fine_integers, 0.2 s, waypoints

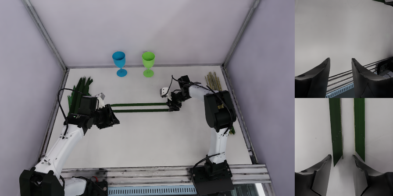R 401 -180 32, 13 64 -75, 99 -17 3, 35. L 273 142 173, 42 -48 -77, -6 -86 50, 36. Camera -132 26 985, 54 -7 -84, -14 -99 -1
40129,-18013,3229,-19758,-16850,-7656,3534,27283,14166,17315,25451,805,5881,3566

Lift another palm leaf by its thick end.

39614,-17103,3523,-19276,-16938,-7502,3648,27353,14160,17588,25349,922,6232,3561
